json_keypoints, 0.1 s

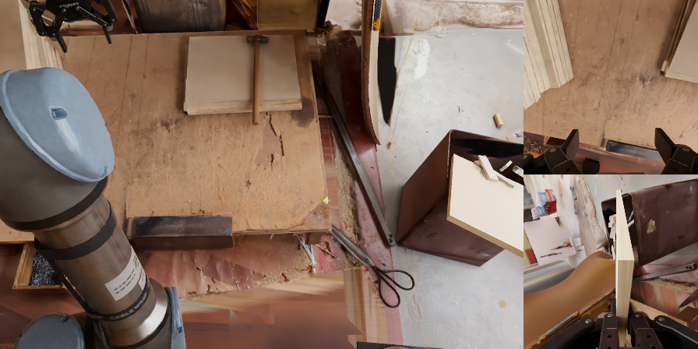R 192 -470 287, 88 10 -46, -47 24 -85, 12. L 578 383 292, -19 -7 -98, 36 -93 0, 87. Camera -23 -24 909, 47 3 -88, 8 -100 1
{"right": {"points": [86.4, -481.4, 341.8, 199.8, -473.3, 300.3, 184.9, -465.8, 273.3]}, "left": {"points": [601.2, 391.3, 409.6, 597.4, 332.7, 292.0, 559.1, 433.0, 292.2]}}

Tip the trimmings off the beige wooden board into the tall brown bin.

{"right": {"points": [92.0, -483.9, 355.2, 200.9, -473.6, 304.7, 190.9, -468.6, 288.1]}}
